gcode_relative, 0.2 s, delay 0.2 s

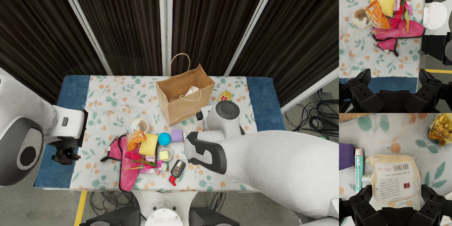R 407 -193 66, -1 1 -100, 25 -97 -1, 85. L 326 254 311, -1 -2 -100, -100 -1 1, 85. Camera 194 -38 873, 39 2 -92, 2 -100 -1

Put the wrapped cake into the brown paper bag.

T1 G91 G1 X-0.1 Y0.3 Z-5.8 A0.0 B0.0 C0.0 S84.8
